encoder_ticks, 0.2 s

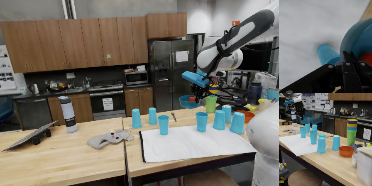R joints 12 -38 -21 -157 -13 138 79, 413 -49 234, 28 4 -96, 94 20 28, 3. Camera -204 439 494, 94 -24 -25, -27 -96 -9
2188,1620,1807,266,1897,3619,2951,3

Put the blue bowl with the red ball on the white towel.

2200,1656,1829,199,1902,3704,3014,0
